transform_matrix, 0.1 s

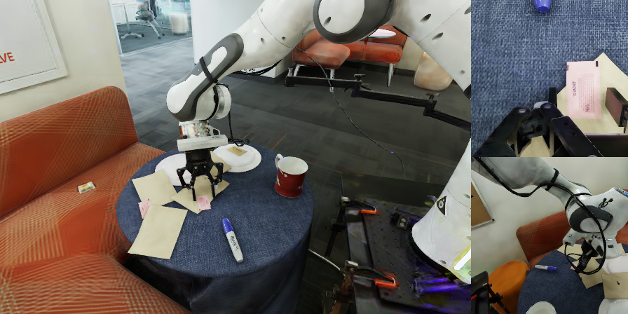R 597 -95 16, -25 45 -86, 88 47 -1, 55. Camera 374 494 579, 18 -81 -56, -97 -22 2
matrix: -0.395 0.884 -0.250 0.597 0.763 0.467 0.447 -0.095 0.512 -0.014 -0.859 0.016; gripper: 0.055

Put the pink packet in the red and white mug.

matrix: -0.399 0.887 -0.232 0.600 0.771 0.461 0.439 -0.096 0.497 -0.003 -0.868 0.011; gripper: 0.054
